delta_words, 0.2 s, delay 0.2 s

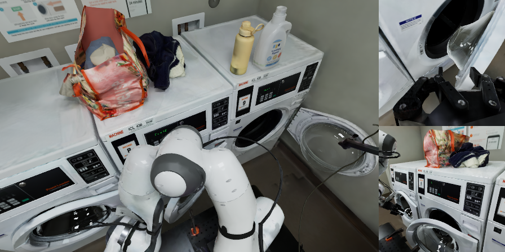R -201 982 259, 19 67 72, 98 -7 -19, 56. Camera 642, 0 78 63, 100 0 0

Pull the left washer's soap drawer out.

R left 93 up 31 near 12 tipaway 5 ccw 29 tipleft 2 open 1
